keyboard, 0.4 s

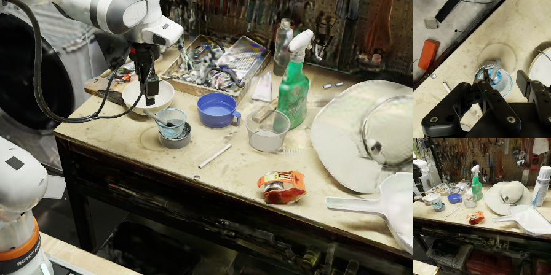R -143 787 1099, -1 100 0, -35 0 94, 44. Camera 939, 0 64 77, 100 0 0

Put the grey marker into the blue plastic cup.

> f23 s1 e1 x1
